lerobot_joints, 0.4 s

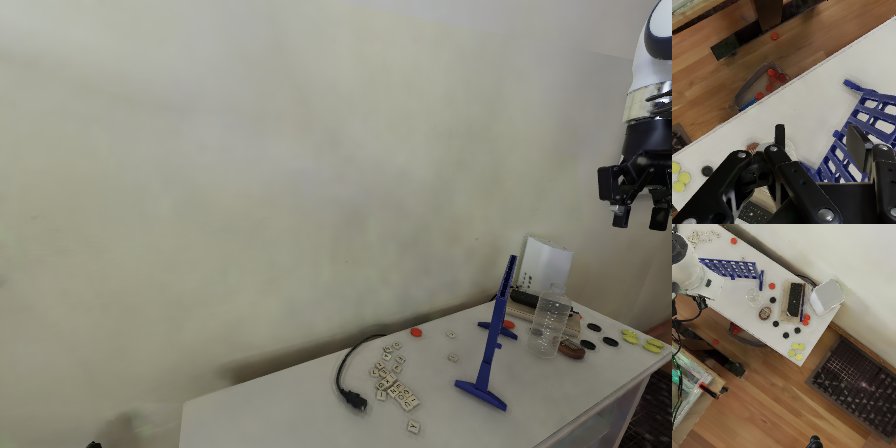R joints -11 -26 -7 -146 0 110 13, 340 -100 404, -13 10 -99, 48 88 3, 54. Camera 115 542 539, 89 -34 -30, -36 -93 1
{"j1.pos": -10.9, "j2.pos": -26.2, "j3.pos": -7.3, "j4.pos": -146.1, "j5.pos": 0.3, "j6.pos": 110.5, "j7.pos": 13.0, "grip.pos": 61}

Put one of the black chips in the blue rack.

{"j1.pos": -19.5, "j2.pos": 1.9, "j3.pos": -21.9, "j4.pos": -128.5, "j5.pos": 16.9, "j6.pos": 108.4, "j7.pos": 11.2, "grip.pos": 61}
